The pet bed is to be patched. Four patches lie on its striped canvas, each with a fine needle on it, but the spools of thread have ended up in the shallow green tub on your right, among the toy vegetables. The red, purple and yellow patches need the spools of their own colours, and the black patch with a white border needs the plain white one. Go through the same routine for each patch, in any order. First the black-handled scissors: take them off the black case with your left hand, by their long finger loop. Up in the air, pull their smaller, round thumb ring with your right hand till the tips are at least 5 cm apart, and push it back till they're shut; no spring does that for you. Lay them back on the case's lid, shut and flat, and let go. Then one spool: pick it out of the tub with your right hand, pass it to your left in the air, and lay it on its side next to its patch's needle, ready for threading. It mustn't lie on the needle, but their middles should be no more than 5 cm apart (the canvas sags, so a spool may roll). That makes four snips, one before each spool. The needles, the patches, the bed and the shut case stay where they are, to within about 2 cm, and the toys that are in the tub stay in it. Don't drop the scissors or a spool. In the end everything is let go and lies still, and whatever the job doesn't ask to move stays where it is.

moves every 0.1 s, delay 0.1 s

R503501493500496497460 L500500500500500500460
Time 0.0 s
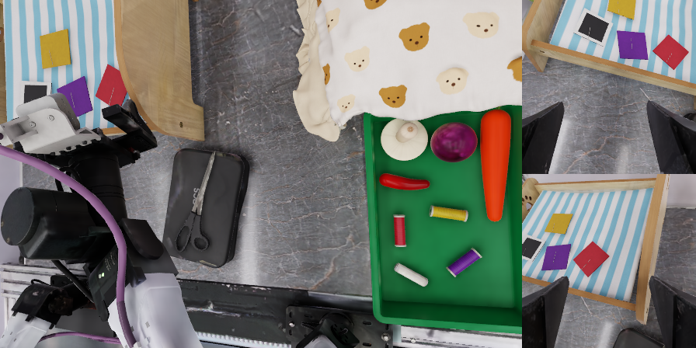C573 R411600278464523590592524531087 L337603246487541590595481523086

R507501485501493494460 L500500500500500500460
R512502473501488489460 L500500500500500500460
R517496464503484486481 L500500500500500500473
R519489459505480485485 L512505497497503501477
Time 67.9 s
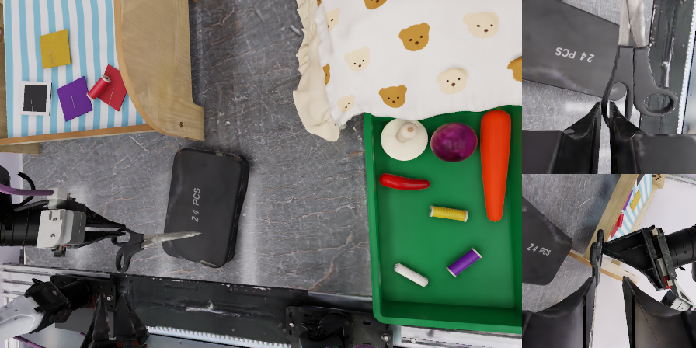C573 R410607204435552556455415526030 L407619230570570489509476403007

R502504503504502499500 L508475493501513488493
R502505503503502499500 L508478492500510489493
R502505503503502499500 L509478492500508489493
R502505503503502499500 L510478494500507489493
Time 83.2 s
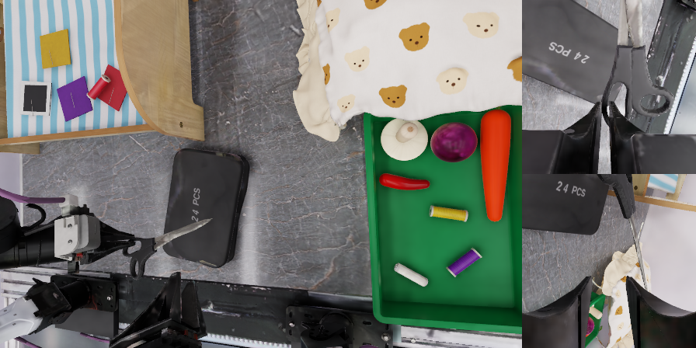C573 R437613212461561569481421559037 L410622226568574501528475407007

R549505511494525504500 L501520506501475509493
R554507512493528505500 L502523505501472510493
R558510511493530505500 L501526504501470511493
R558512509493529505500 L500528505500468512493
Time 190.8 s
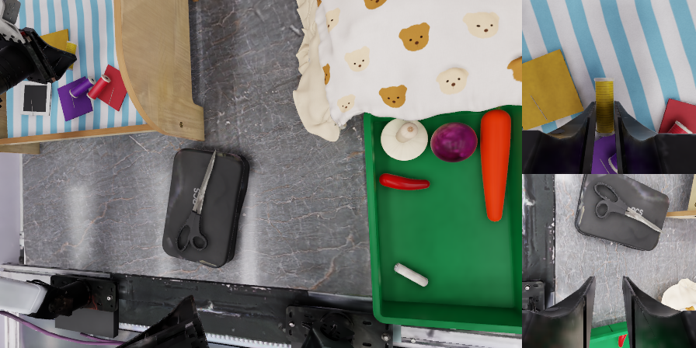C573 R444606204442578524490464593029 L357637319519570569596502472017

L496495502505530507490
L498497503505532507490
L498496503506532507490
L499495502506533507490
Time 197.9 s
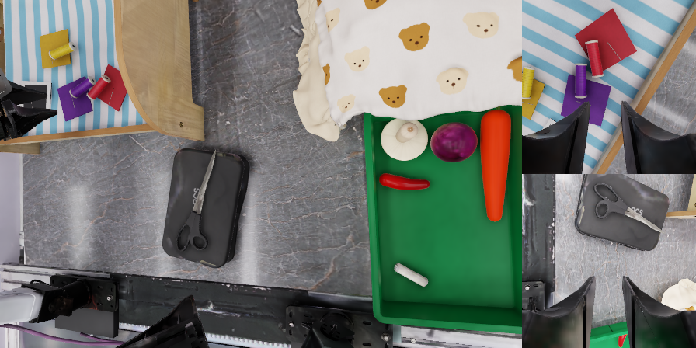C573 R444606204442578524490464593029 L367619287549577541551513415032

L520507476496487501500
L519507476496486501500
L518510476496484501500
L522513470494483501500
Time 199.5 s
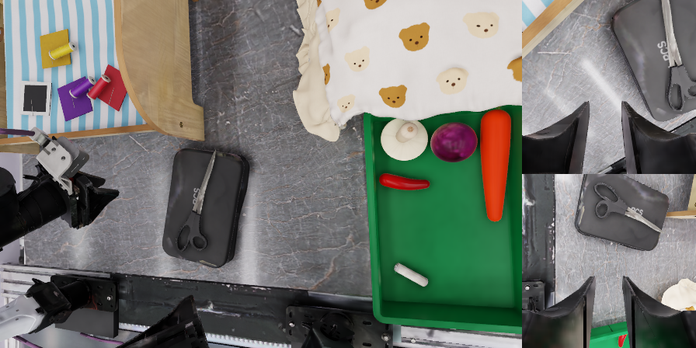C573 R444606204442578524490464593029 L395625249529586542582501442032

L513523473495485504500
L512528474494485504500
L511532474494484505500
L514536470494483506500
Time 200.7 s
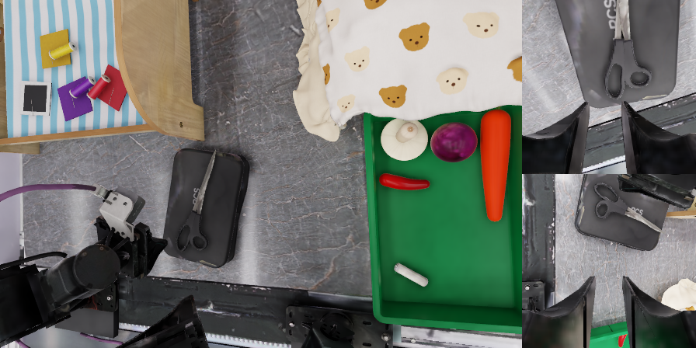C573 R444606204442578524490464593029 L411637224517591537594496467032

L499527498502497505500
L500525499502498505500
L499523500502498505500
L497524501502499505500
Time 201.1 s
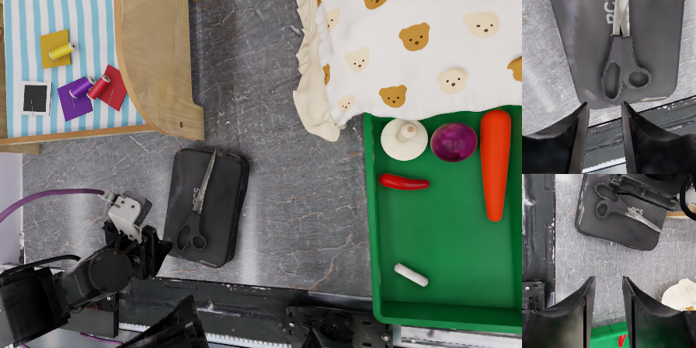C573 R444606204442578524490464593029 L412640223516592537595496469032

L496524503502499505500
L495524503502499505500
L495522503502499505500
L495520503502499505500
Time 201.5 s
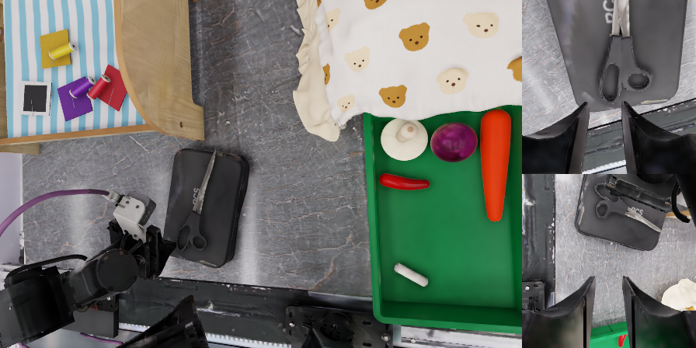C573 R444606204442578524490464593029 L412642222516592537595496469032

L495518503502500505500
L495517502502500505500
L494518502502500506500
L494516501501500505500
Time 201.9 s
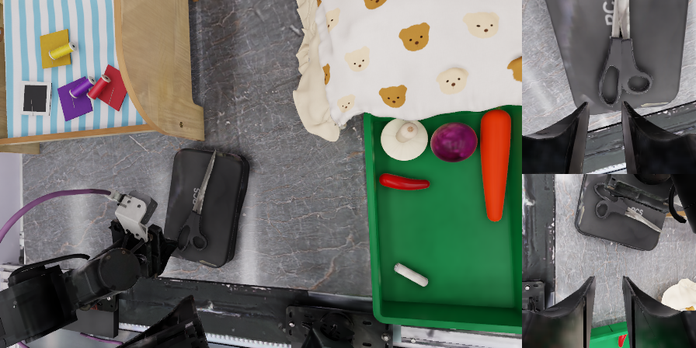C573 R444606204442578524490464593029 L412644223515591537595497470032

L497509502501500503500
L499502502
L501498502
hold
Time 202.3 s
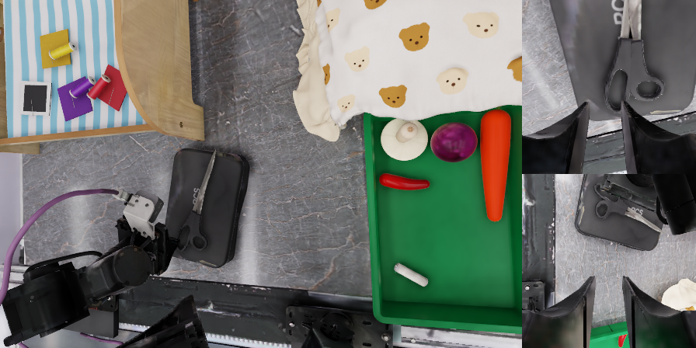C573 R444606204442578524490464593029 L411648223512592538595500470032

hold
hold
hold
L499502501500502500488
L499506502500503500488
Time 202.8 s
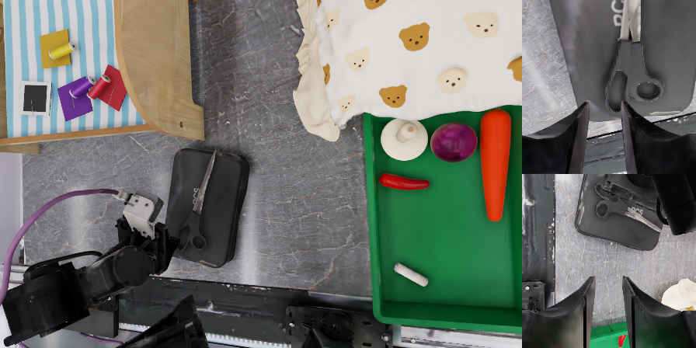C573 R444606204442578524490464593029 L411648223512591539595500470031

L499511503500504500491
L499514502499505500500
L500511502499504500500
L501510502499503500500
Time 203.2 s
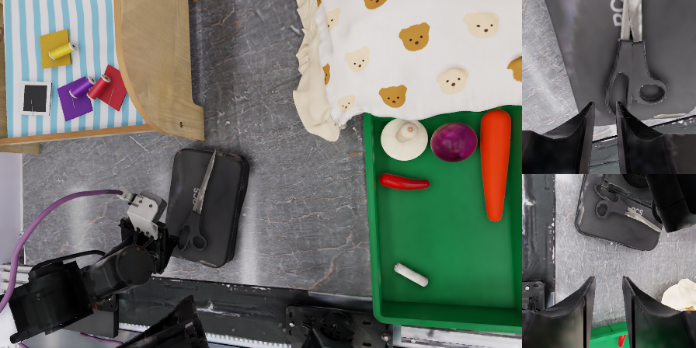C573 R444606204442578524490464593029 L411650223512591539594501467021

L502511501
L500513500
L499512500
L500511500
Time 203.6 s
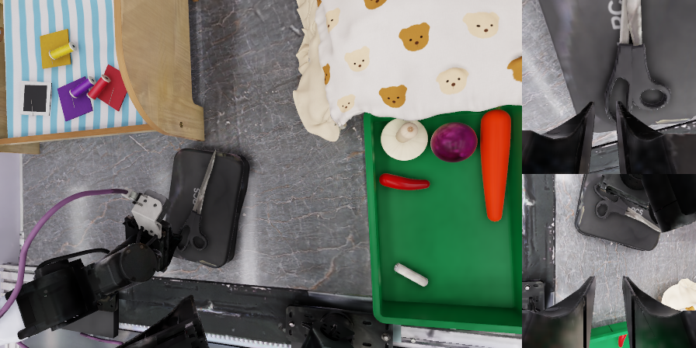C573 R444606204442578524490464593029 L411652224513591539594501466021

L501510500
L500509500
L499508500
L499505500
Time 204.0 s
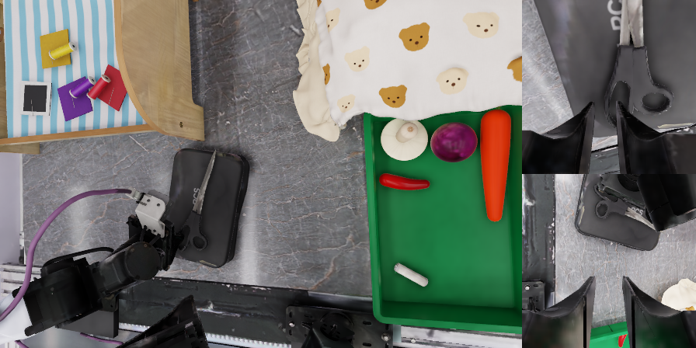C573 R444606204442578524490464593029 L411654224513591539594501466021

L499504500
L499504499
L499504499
L499504499
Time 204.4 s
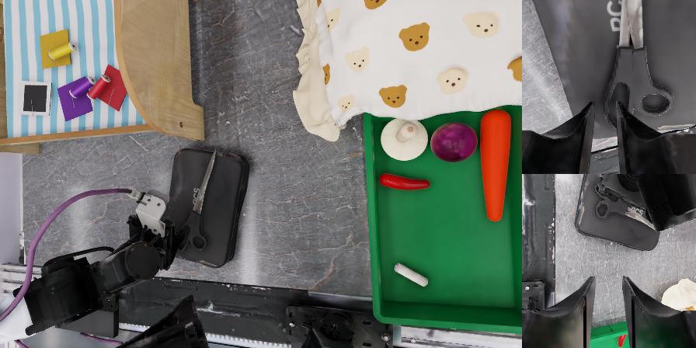C573 R444606204442578524490464593029 L411654224513591539594501466021

L499503498
L500502498
hold
hold
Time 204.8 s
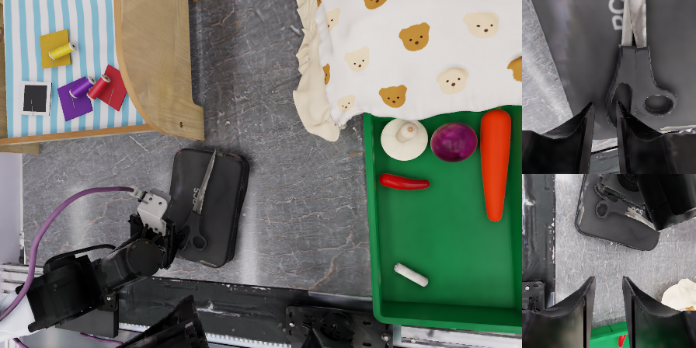C573 R444606204442578524490464593029 L411655224513592538594501465021

hold
hold
L500500500500500500479
L500500500500500500479
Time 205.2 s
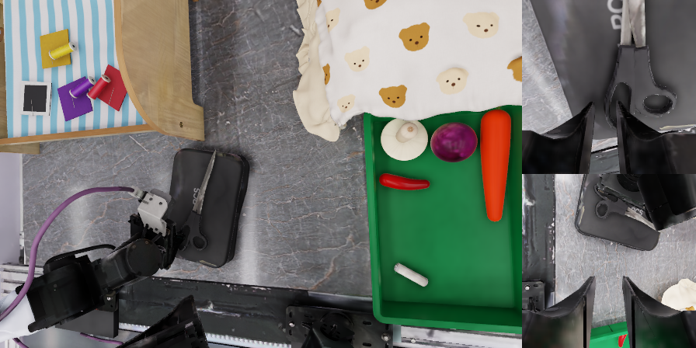C573 R444606204442578524490464593029 L411655224513592538594501465017

L500500500500500500487
L500500500500500500493
L500500500500500500493
L500500500500500500493
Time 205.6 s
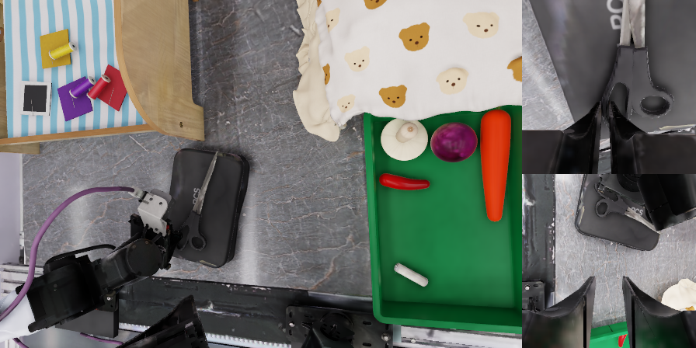C573 R444606204442578524490464593029 L411655224513592538594500465007

L500500500
hold
L499493500
L500486500
L500477501500501499493
L500467501500503499493
L501459502501507495493
L503453505503511492493
R494500499504498499500 L503453506503517488493
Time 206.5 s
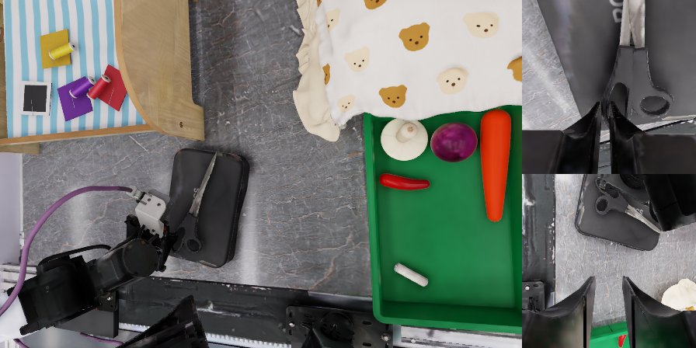C573 R444606204442578524490464593029 L410653223512593535593502463007

R489501499508496498500 L504455506504521487493
R481501500514494498500 L505459506503525486493
R476500502519493498500 L506462505503527485493
R472502506523494497500 L506465504503529484493
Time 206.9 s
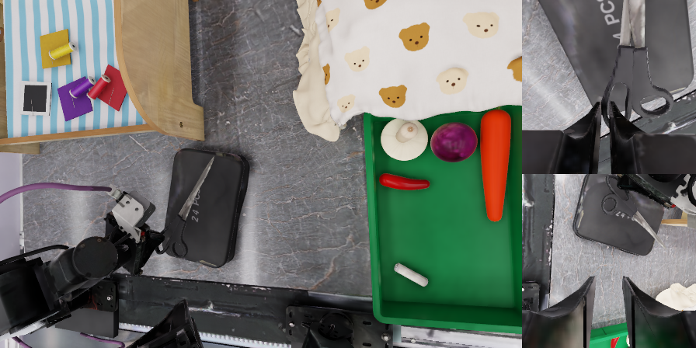C573 R441605202441576526484458589029 L409642225527590533585494447007

R469503508526494496500 L506466502504530484493
R468501509528494497500 L507467501504531484493
R468499510529494498500 L508466500504531483493
R468497510529494499500 L509465500504531482493
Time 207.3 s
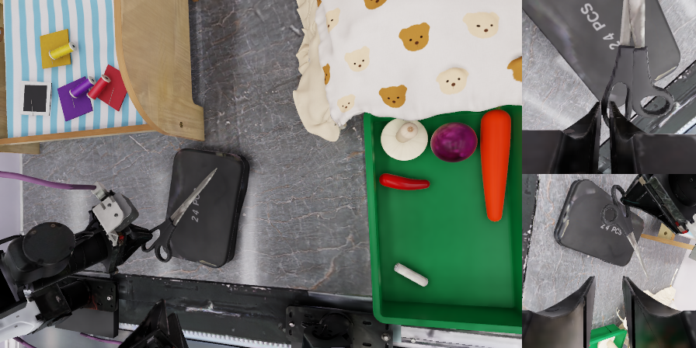C573 R432607202442574535472442576029 L408635227544587524569485429007

R469495510529494499500 L510463500504532482493
R468494509529493499500 L510459499505532481493
R467495508529493499500 L511456499505533480493
R469495507528493499500 L511453498505532480493
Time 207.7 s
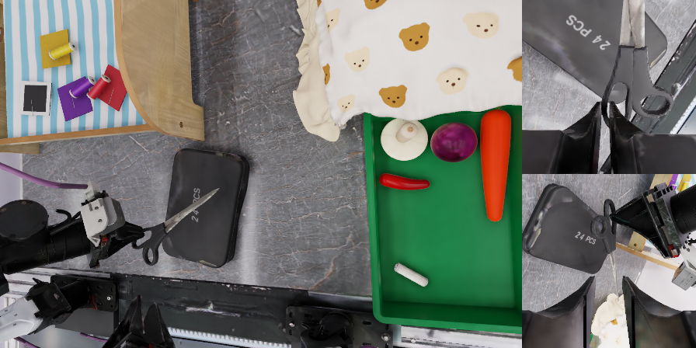C573 R422608203441566546463427557029 L407631228557581511547479415007

R473494506525493499500 L510455497504530481493
R478493505521495500500 L510463495503526484493
R483493505517496500500 L509469493502524486493
R487494504514497500500 L508473492501521487493
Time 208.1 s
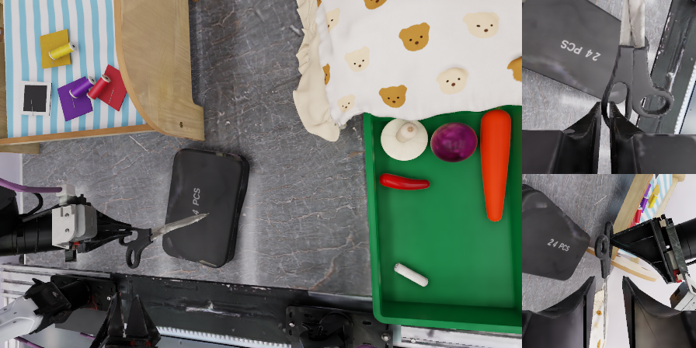C573 R414608204438557554456418537029 L408623230568573499524477406007

R489496503512498500500 L507472493501519488493
R491498502511498500500 L507471494501517488493
R494500501508499500500 L506472495501516488493
R498500501506500500500 L506473494500516488493
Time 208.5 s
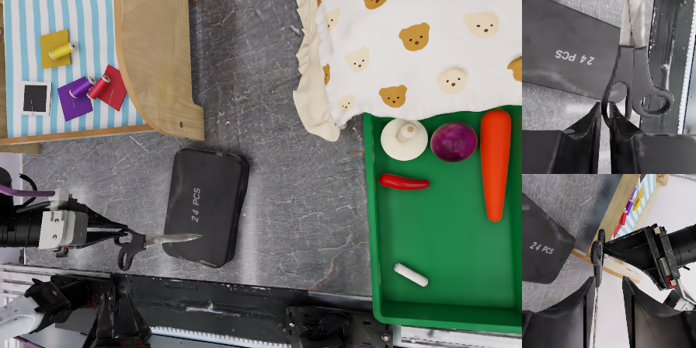C573 R411607205436552557455415528029 L408619230571570490509477403007

R500500501504501500500 L505474494500514489493
R501501501504501500500 L506476493500511490493
R501502501503501499500 L506479492500508491493
R501502501 L506481492499506492493
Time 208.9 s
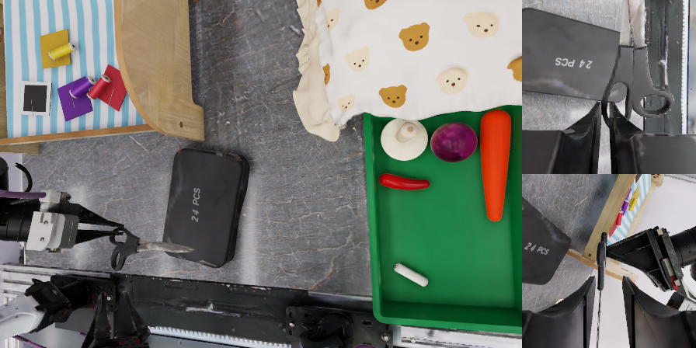C573 R410607205436550558455414525029 L408617230573567483499477403007

L506481494499504493493
L506481495499504493493
L506482495499503493493
L506484496499503493493
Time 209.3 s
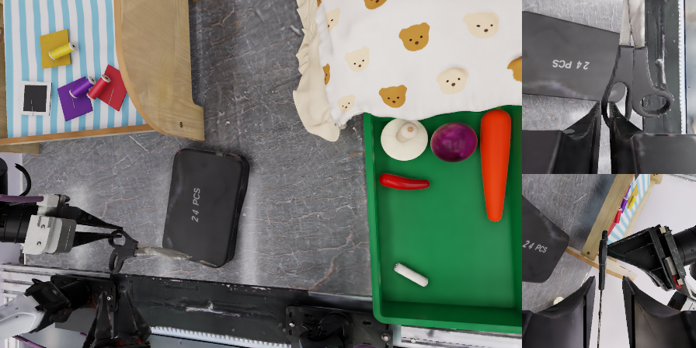C573 R411607205436550559455414524029 L408616230573565482496477403007

L504490496498502495493
L502494497499501497493
L501496498
hold
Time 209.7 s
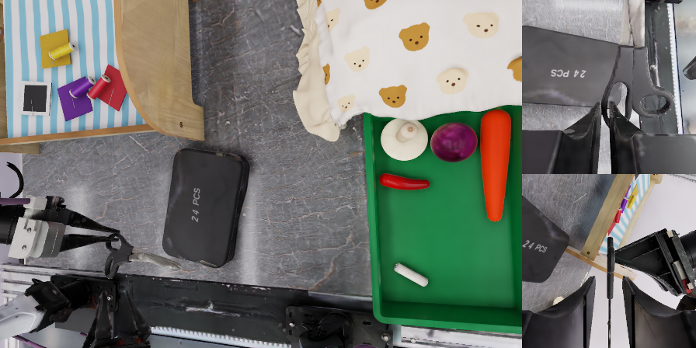C573 R411607205437550559455414524029 L409613229576561479493476403007

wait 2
R496504507
R492507513
R489509517
R491507513
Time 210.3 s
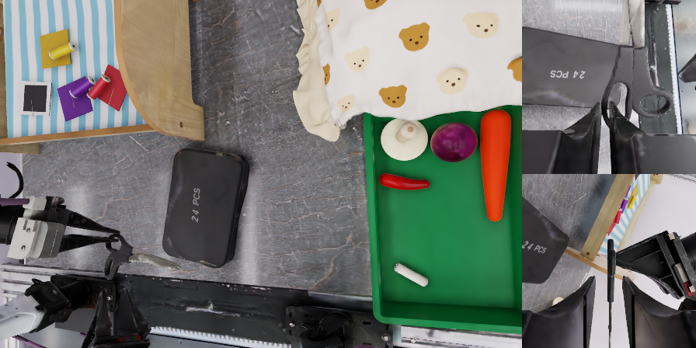C573 R410609207437550560454414523029 L409613229576561479492476403007

R490504510498498501500
R491503507498497502500
R491503509498498502500
R492504509
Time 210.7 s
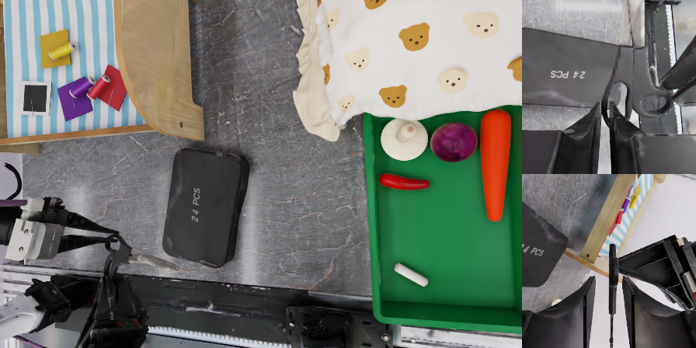C573 R408610210438550560454415524029 L409612228576561479492476403007

R492504507 L500502501
R492504507 L500502501
R492504508 L500502501
R494503506 L500502501
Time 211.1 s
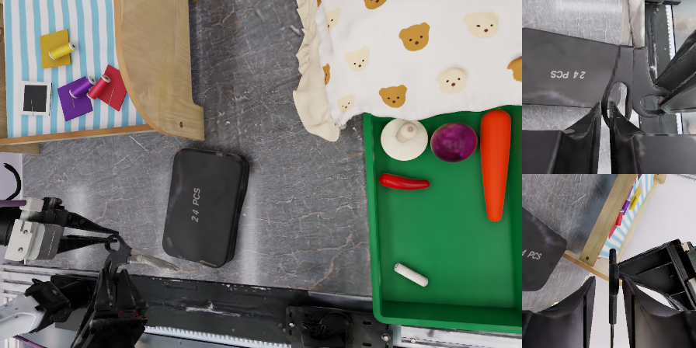C573 R406612213437550559454415524029 L409612228577561479492476403007

R495501504 L500502501
R497500501 L500502501
R497500501 L500502501
R498500501 L499502501
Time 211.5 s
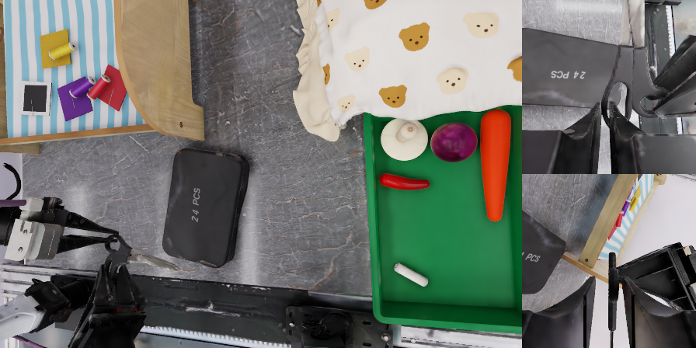C573 R406612214437550559454415524029 L409612228577561479493476403007

R498500501 L499502501
L499502501
hold
hold
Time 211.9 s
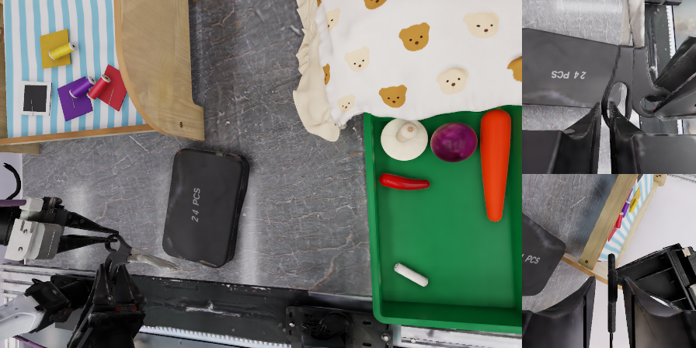C573 R405612214436550558454414524029 L409612229577561480493477403007

hold
R500500500499500500477
R501500500499500499477
R501500500500500499484
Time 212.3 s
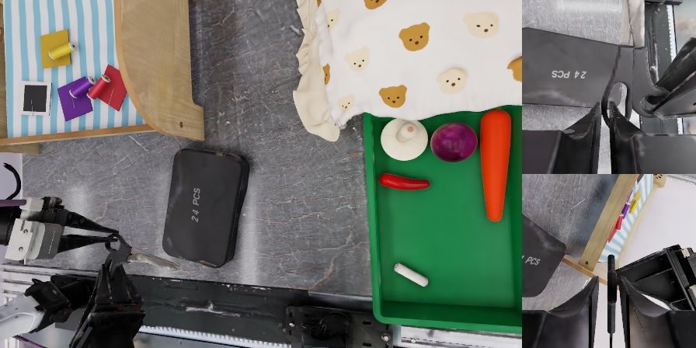C573 R405612214436550558455414524016 L409612229576561480493477403007

R502502500
R502502500
R502502500
R502502500
R502502500
R502502500
R502501500
R504499493496494500491
R505496487493487502491
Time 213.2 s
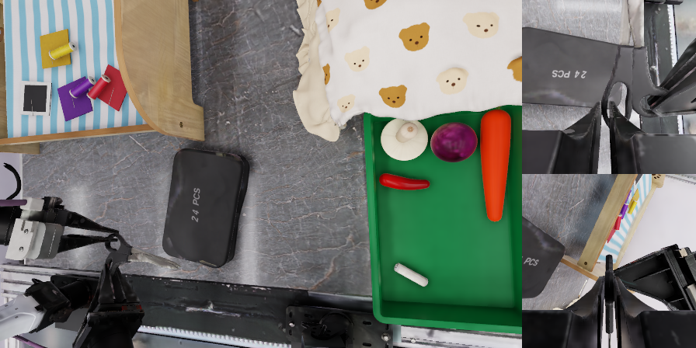C573 R405612214435550558455414524010 L409612229576561480493477403007

R508493481490481504491
R510492477489477505491
R511492477489477506491
R511492478489477505491
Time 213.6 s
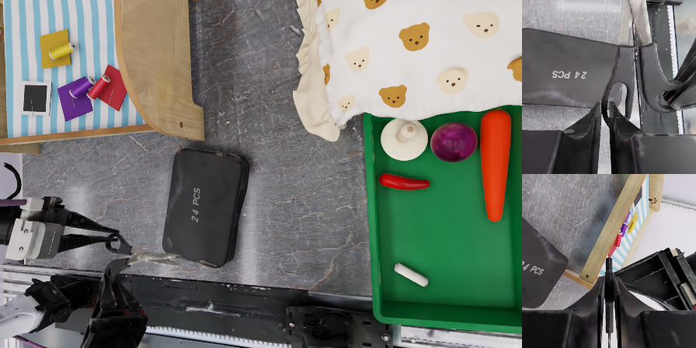C573 R407609209425552541454415525010 L410612229577561480493477403007

R512492479489477505491
R513492480488477505491
R509496485492483504491 L499501499
R509497485492484504491 L499501498
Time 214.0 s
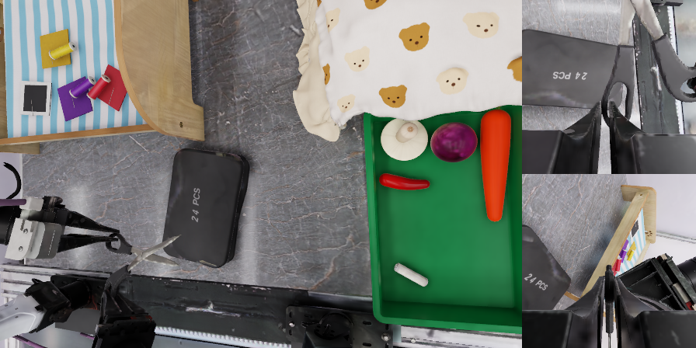C573 R410606204416551518454415525010 L410612229577561480493477403007

R508498487493485504491 L499501498
R509497487493485504491 L499501498
R507499489495488503491 L499501498
R506500490495490502491 L499500498
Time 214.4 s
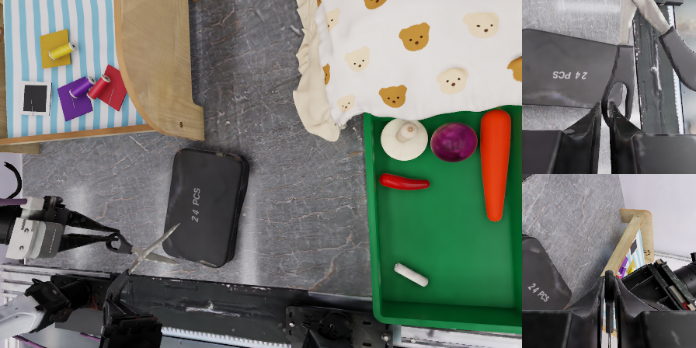C573 R413604202412548503455415525010 L410612229577561480493477403007

R506500491496490502491
R507499491495489502491
R508499491495489502491
R507499491495489502491
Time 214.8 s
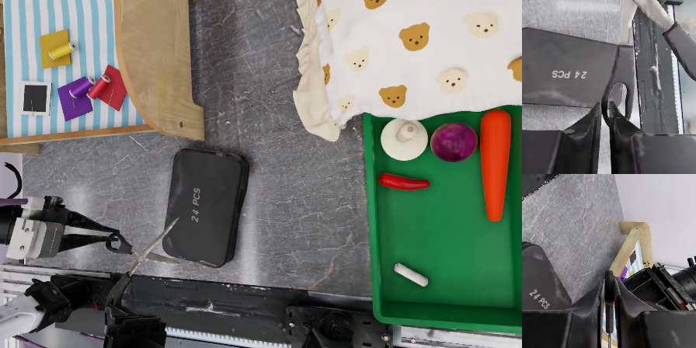C573 R414603201411545494455414525010 L410612229576561480493477403007

R505500492497492501491
R503501493498495500491
R502502494499497500491
R501502495
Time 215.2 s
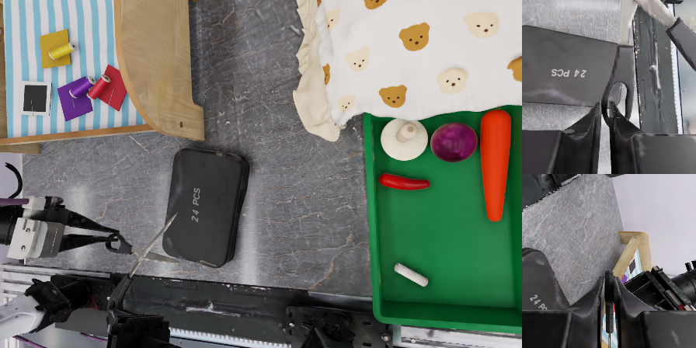C573 R416602200411543488455414525010 L409613229576562480493476403007

R501502496
R501501496
R501501496
R501502496
R501502497
R501502497
R500502498
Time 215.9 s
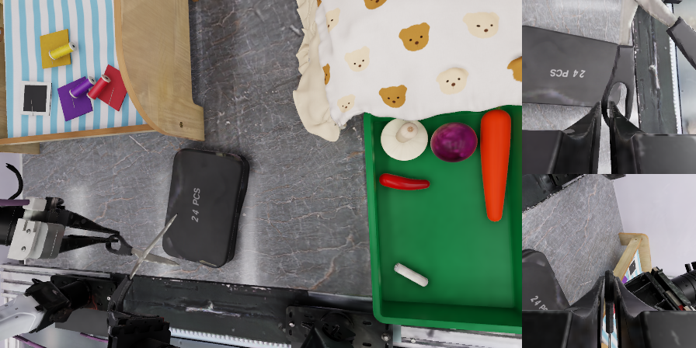C573 R416602199411543487455414525010 L409613228576562479493476403007

R500502499
R500502499
R500502499
R500502499
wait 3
R494505503502506497491
R489509507506513496491
R485512513509520494491
R483511518511525495491
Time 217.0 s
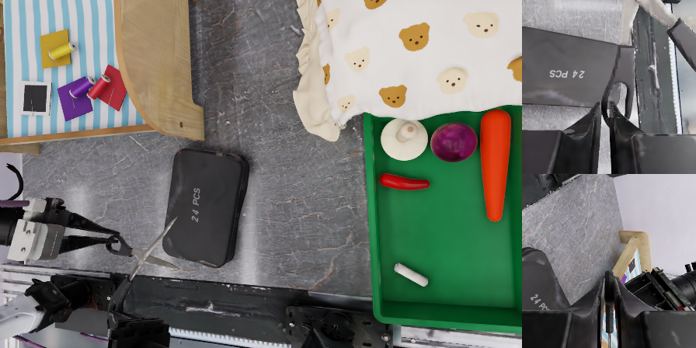C573 R415603199411545491454414523010 L409613228576561478492476403007

R483511524511527495491 L500500503
R484511526511529495491 L500500503
R485510528512529495491 L501500504
R487509529512530496491 L501499503
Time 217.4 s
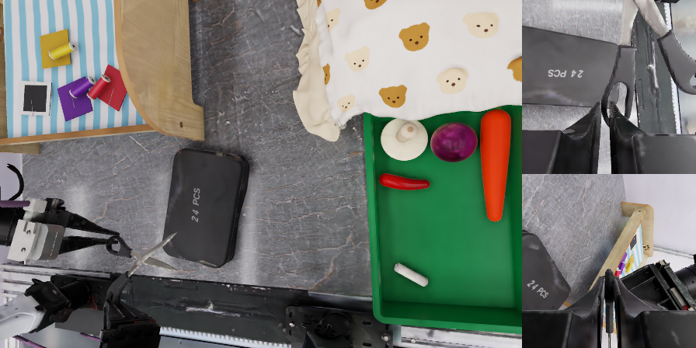C573 R410607202415551514453415522010 L409613228576561478492475403007

R492504524508523498491 L502498503
R495502522507522498491 L502497502
R497500520506520499491 L503497502
R497502517505519498491 L503497500
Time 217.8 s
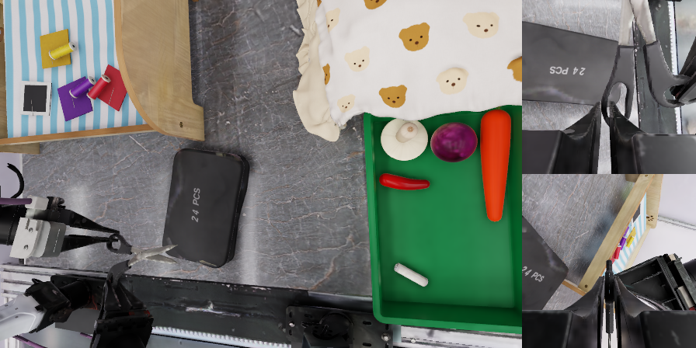C573 R407611208423552536452415521010 L409613229575563480494476403007

R498500514503515500491 L502497500
R499499513502514500491 L502497500
R499499512502514500491 L502497499
R499500512503515500491 L501498499
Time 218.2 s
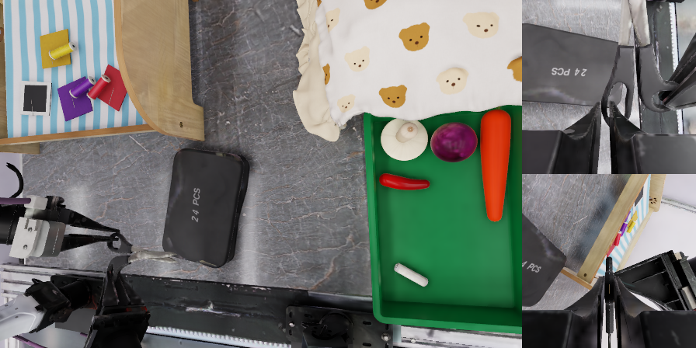C573 R406612211429552546451415521010 L409613229576562480494476403007

R499500513503516500491 L501498498
R499500512503515501491 L501498498
R500499510502512501491 L501498499
R501498507500509502491 L501498499
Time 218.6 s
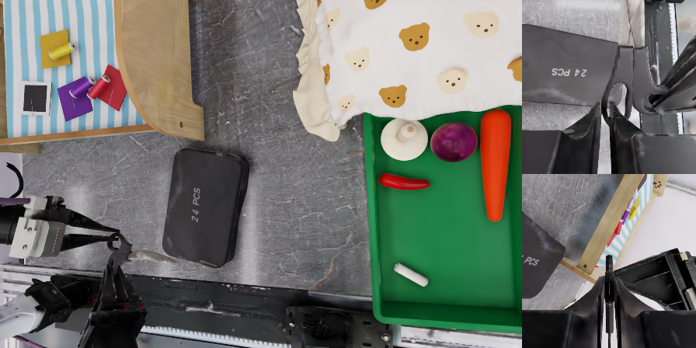C573 R405613214435552555451416521010 L409613229576562480494476403007

R502497505499507503491 L501498499
R501497504499507503491 L501498499
R501497504499507503491 L501498499
R501497504499507503491 L500498499
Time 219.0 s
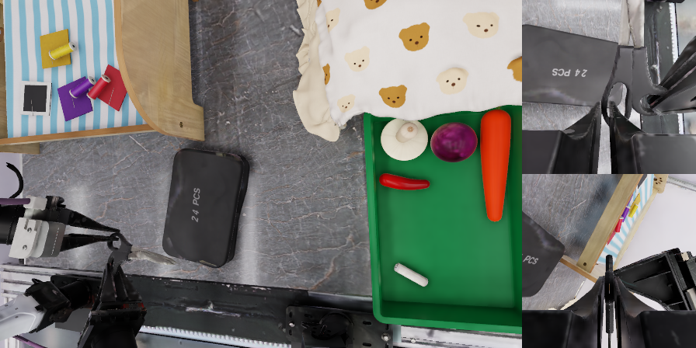C573 R405613214435552556451415522010 L409613229576562480494477403007

R501497504499506502491
R502497504499505502491
R502498504500503501491 L500498499
R502498503
